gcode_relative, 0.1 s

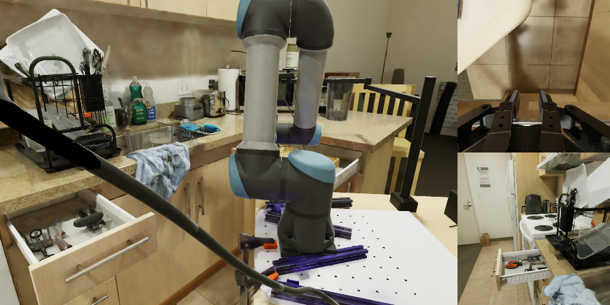R 62 -437 -98, -12 -17 -98, 80 -60 0, 26. Camera 150 680 370, 8 -95 -31, -100 -9 0

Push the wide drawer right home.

G91 G1 X-2.8 Y-3.4 Z-0.1 A0.2 B0.2 C0.0 S25.6
